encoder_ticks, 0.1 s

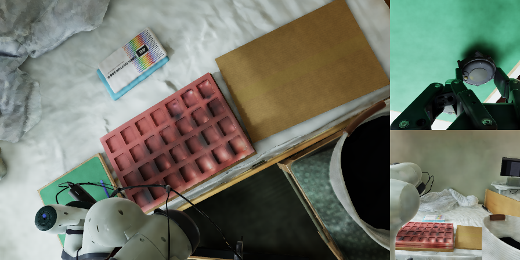R joints 29 73 43 -92 -49 147 -52, 645 -197 43, 18 23 -96, -79 62 0, 46. Camera -6 -457 1137, 20 -8 -98, -98 -2 -20
2376,2875,2537,1004,1491,3726,1458,46

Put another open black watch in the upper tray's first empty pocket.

2324,2808,2579,936,1504,3693,1453,5
